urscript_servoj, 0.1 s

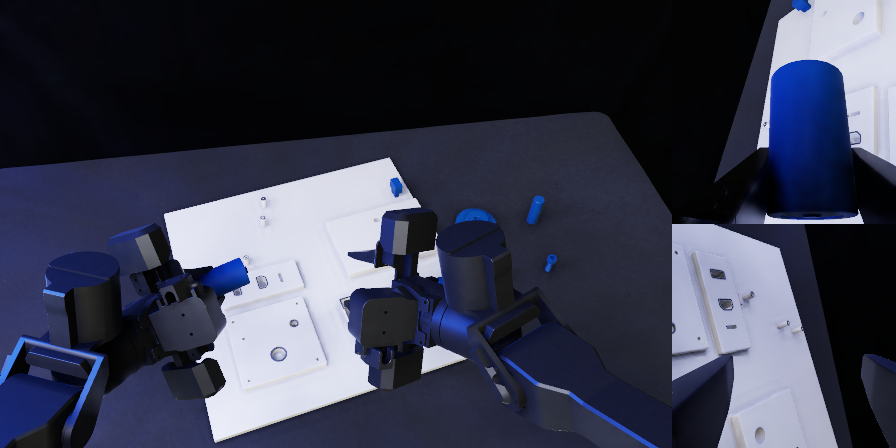R joints 23 56 27 4 -14 -67, 287 -84 168, 72 56 -41, 58 -16 80, 53. L joints -23 63 28 10 13 62, 309 81 160, 73 -54 -41, -61 -25 -75, 30. Camera -109 -10 734, 65 -8 -76, -14 -99 -1
servoj([0.4044, 0.9840, 0.4684, 0.0755, -0.2369, -1.1760]) # right
rq_move(98) # right
servoj([-0.3988, 1.1063, 0.4962, 0.1696, 0.2241, 1.0764]) # left
rq_move(166) # left

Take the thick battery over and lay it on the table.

servoj([0.2537, 0.9626, 0.4427, -0.0244, -0.2496, -0.8893]) # right
rq_move(99) # right
servoj([-0.2741, 1.1995, 0.5294, 0.1360, 0.1762, 0.7273]) # left
rq_move(180) # left
